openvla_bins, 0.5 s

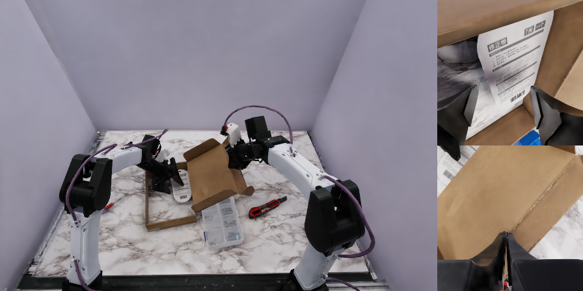R 46 69 823, -61 18 77, 58 -56 59, 0. L -188 171 925, 53 51 67, 81 -52 -25, 64. Camera 816, 2 -70 -71

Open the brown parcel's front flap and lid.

164 89 88 130 127 128 0 128 128 128 128 128 128 202
